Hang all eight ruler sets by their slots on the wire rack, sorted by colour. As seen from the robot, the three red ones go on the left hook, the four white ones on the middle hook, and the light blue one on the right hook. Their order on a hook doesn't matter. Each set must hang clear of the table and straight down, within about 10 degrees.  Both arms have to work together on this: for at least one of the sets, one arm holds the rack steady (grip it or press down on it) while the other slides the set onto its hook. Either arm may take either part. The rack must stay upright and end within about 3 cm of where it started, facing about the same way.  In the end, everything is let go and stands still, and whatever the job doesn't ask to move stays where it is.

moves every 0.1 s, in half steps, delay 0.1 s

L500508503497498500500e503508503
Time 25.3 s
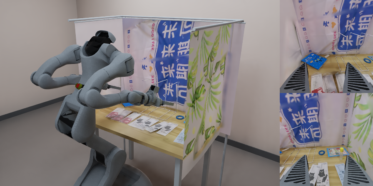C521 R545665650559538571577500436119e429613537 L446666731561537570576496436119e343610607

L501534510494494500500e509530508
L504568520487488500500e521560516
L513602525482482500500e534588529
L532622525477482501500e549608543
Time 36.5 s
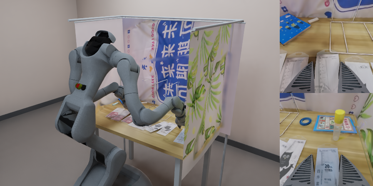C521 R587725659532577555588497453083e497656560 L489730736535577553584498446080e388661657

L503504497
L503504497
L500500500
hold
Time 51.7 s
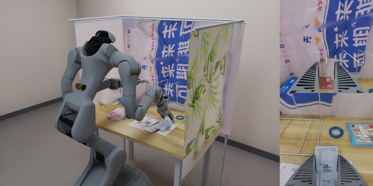C521 R557726703534580550585497447069e481661596 L502657749562516577578499438050e371657659

R457494570503504500500
R460494570
R468500555e490490532
R483506535
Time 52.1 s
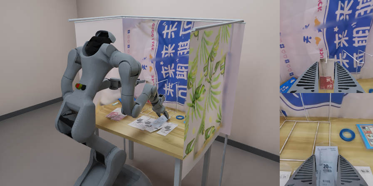C521 R550727714536580549583497445069e476659604 L502657749562516577578499438050e371657659

R493506519
R495502512
R496496511
R496496511
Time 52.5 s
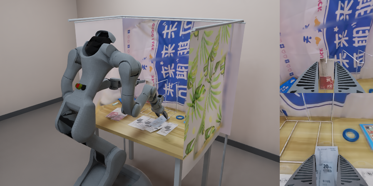C521 R549728716536579549583497444069e476658605 L502657749562516577578499438050e371657659

R495494509
R496494508
R496494508
R495494509
R496494508
R500496506
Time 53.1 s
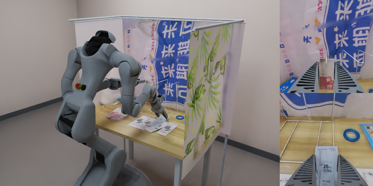C521 R548728716536579549583497445069e475658605 L502657749562516577578499438050e371657659

R501496504
hold
hold
hold
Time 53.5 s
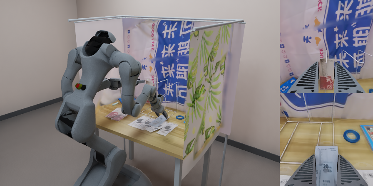C521 R548728717536579550583497445069e476658606 L502657749562516577578499438050e371657659

hold
R497504500500500500514
R499506498500500500510
R499512498498500501506
R499518498
